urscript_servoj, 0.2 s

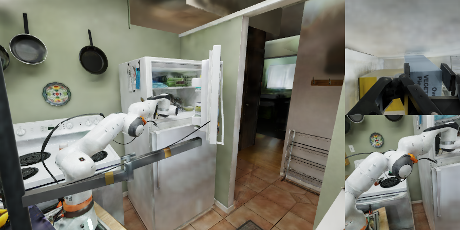R joints -2 54 17 -44 79 95 -7, 753 348 359, -9 100 3, 4 -3 100, 48. Camera -257 -764 587, 77 60 -20, 62 -79 0
servoj([-0.0280, 0.9462, 0.3051, -0.7752, 1.3775, 1.6535, -0.1190])
rq_move(116)

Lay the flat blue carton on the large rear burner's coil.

servoj([-0.0732, 0.8676, 0.3077, -0.8982, 1.3914, 1.6543, -0.1701])
rq_move(232)
